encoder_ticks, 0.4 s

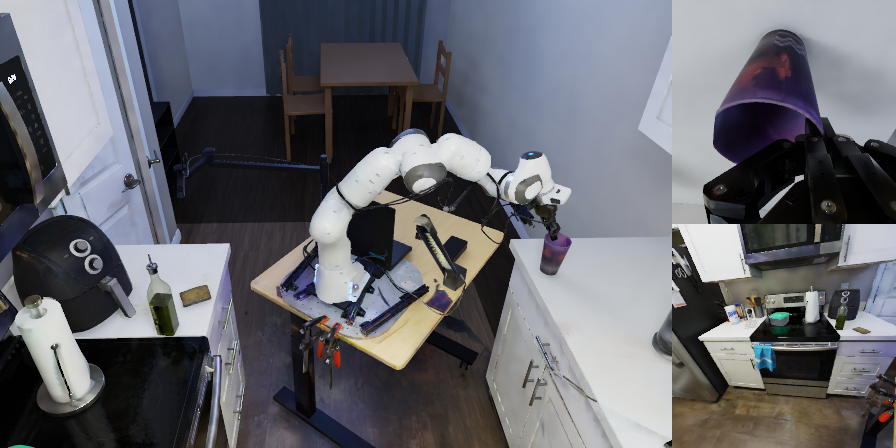R joints 108 36 29 -93 -38 144 29, -524 581 127, -20 35 -92, -79 -62 -6, 6. Camera 1107 802 1160, -67 -48 -56, -58 81 0
3277,2461,2382,991,1611,3692,2375,6

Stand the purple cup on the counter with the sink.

3306,2480,2357,1009,1576,3704,2406,45
